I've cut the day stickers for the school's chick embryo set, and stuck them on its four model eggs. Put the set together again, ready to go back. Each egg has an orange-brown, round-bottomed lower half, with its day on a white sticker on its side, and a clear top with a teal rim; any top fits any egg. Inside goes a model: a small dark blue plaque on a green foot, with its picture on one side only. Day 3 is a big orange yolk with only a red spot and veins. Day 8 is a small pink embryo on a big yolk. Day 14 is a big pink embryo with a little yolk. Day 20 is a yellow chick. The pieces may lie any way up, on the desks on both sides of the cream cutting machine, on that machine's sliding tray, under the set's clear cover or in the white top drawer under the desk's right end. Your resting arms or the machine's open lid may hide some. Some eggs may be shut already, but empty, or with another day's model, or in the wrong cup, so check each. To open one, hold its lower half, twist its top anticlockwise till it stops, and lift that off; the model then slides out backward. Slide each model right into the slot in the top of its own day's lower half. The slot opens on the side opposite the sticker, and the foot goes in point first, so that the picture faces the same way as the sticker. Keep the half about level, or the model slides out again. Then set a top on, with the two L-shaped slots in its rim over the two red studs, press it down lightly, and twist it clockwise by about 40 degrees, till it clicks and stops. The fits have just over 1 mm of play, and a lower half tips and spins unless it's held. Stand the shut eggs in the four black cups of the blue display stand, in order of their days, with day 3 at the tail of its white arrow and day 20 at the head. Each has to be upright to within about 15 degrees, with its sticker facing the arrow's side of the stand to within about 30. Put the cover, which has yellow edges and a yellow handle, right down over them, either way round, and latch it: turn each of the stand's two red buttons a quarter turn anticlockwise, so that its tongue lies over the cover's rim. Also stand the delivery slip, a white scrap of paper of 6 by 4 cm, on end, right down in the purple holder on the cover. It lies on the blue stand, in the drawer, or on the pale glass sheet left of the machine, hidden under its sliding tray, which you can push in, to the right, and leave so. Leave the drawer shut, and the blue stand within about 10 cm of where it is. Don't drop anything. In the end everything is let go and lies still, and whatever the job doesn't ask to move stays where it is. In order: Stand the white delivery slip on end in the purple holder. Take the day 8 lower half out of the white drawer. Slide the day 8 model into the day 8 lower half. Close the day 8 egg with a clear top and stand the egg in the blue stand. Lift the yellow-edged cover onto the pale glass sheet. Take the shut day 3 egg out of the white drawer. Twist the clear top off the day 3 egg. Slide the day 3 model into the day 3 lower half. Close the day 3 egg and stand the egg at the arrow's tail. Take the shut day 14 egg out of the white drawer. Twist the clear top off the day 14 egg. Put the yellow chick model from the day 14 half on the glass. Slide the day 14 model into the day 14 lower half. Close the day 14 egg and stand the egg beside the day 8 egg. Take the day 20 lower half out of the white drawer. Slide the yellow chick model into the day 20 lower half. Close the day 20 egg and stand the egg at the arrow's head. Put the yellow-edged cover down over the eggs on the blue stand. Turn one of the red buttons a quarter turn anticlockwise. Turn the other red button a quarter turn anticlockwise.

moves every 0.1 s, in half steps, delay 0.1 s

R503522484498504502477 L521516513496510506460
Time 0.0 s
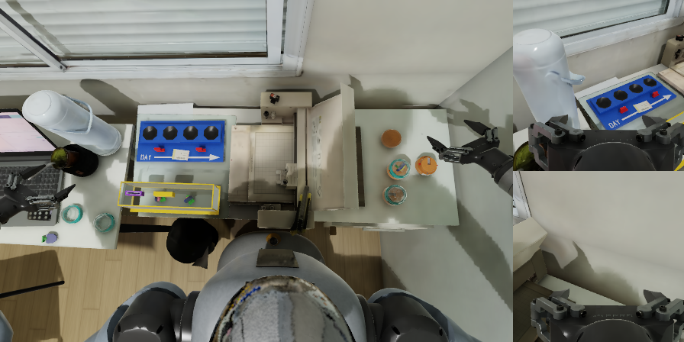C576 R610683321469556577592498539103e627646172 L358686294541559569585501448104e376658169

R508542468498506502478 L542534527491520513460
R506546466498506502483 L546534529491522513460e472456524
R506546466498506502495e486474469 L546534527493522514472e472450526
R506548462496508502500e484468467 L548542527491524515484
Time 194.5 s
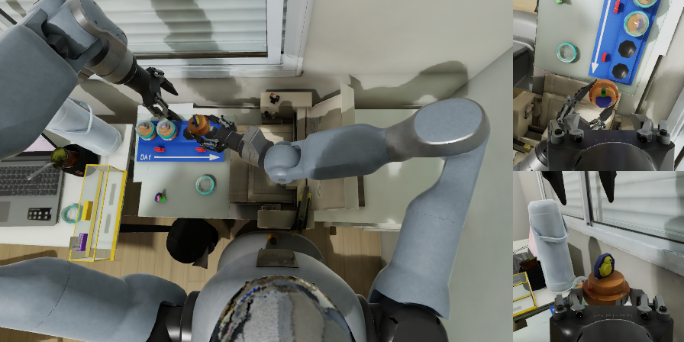C576 R444699333418531548553509584064e581626295 L440670332532595499480508598073e404566249

L508518502
L508514500
L508514500
L508514500
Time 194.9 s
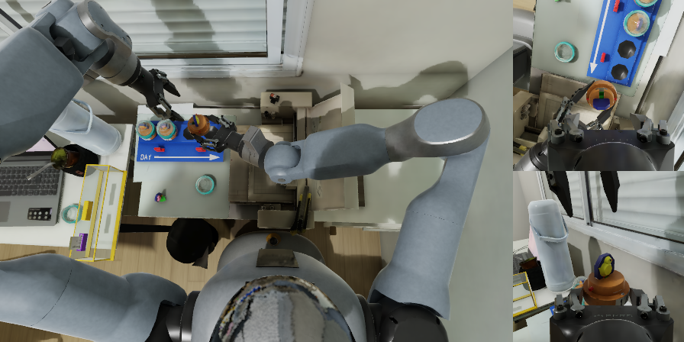C576 R444699333418531548553509584064e581626295 L441674332532595499479508597073e404566251

L508512498
L508512498500498500500
L508508500
L506504498
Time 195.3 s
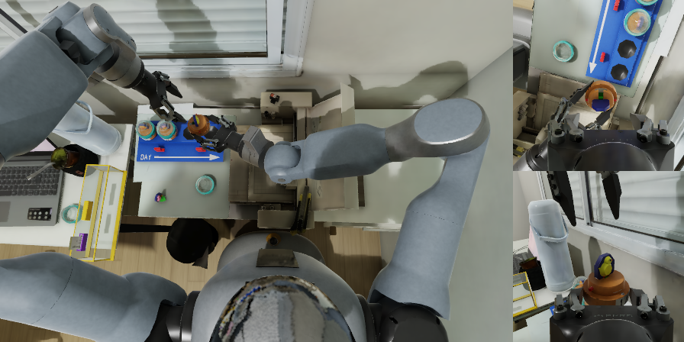C576 R444699333418531548553509584064e581626295 L442676332532595499478508597073e404567252

hold
hold
hold
hold
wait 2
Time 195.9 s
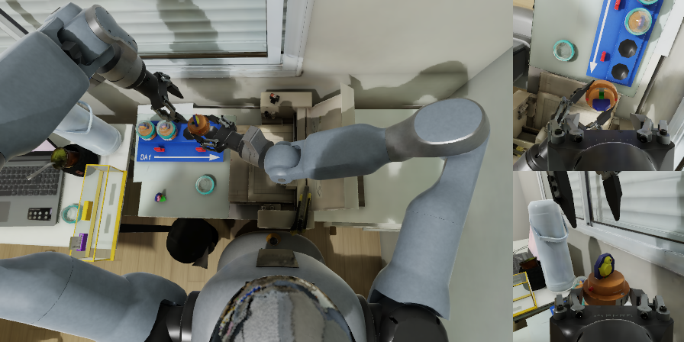C576 R444699333418531548553509584064e581626295 L442676332532595499478508597073e404567252

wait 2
L502522494502502496475
L503540490504502492475
L501546484502500492482
L503536490500500496495
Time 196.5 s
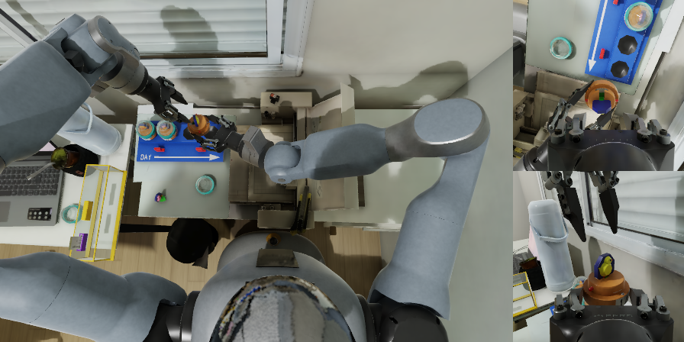C576 R444699333418531548553509584064e581626295 L443681332535594501479506597052e402568252

L506528494
L506524498
L508518498
L506514500
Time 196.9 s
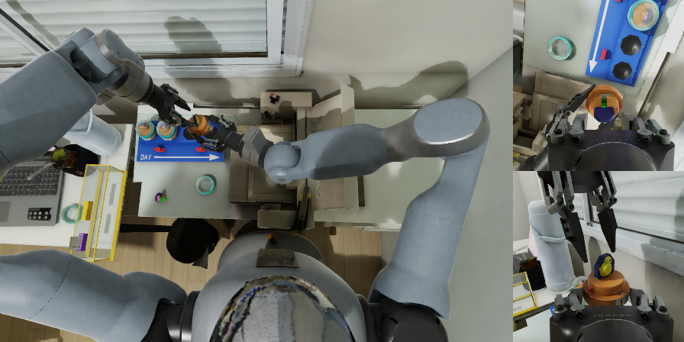C576 R444699333418531548553509584064e581626295 L444686331535594501479507597049e401570254

L506512500
L506512500
L506510498
L504510498
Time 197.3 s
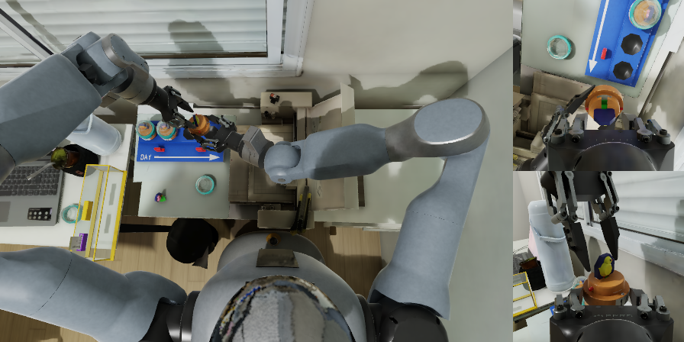C576 R444699333418531548553509584064e581626295 L445689331536593501479507597049e401571255

L504506500
hold
hold
hold
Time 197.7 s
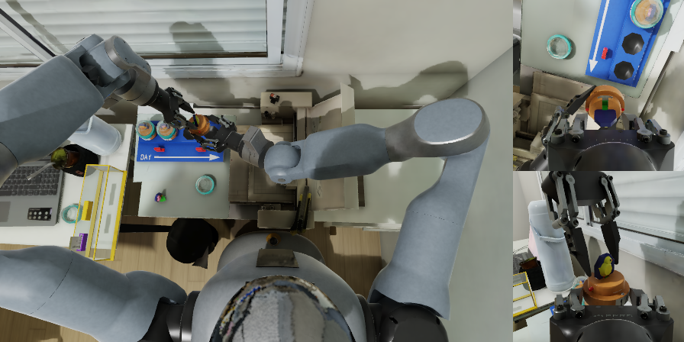C576 R444699333418531548553509584064e581626295 L445690331536593501479507597049e401571256

hold
L500500500502500500460
L500500500502500500460
L500498498500500500461
L498498500500500500470
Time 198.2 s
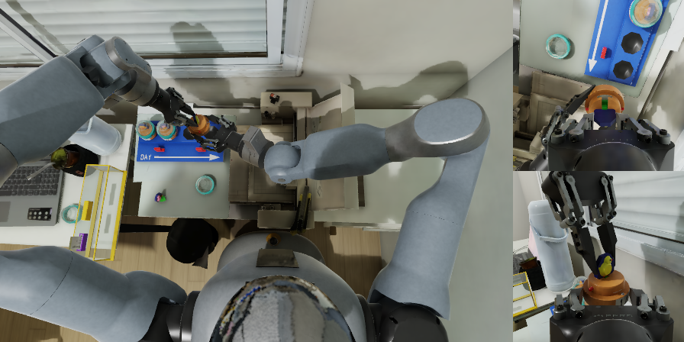C576 R444699333418531548553509584064e581626295 L446690331536593502479506598031e401571255

L498500500500500500470
L498500500500500500470
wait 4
L492498500
L484498497
L476498497
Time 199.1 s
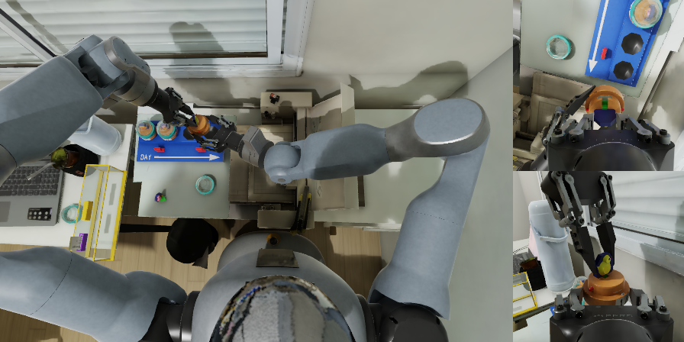C576 R444699333418531548553509585064e581626295 L444690330536593501479506598031e400571255

L472498494
L472498496
L478498497
L482498499
